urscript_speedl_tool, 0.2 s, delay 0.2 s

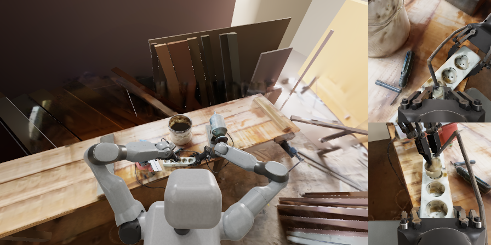R 15 1122 540, -75 67 1, 0 -1 100, 62. L -62 1060 537, 30 91 28, 70 -1 -71, 21. Camera 1144, -1 76 65, 100 2 0

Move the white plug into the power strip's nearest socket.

speedl(in_tool([-0.005, 0.007, -0.006, -0.02, -0.01, 0.02]), a=5) # right
rq_move(194) # right
speedl(in_tool([0.135, 0.138, 0.052, 0.01, 0.02, 0.00]), a=5) # left
rq_move(255) # left
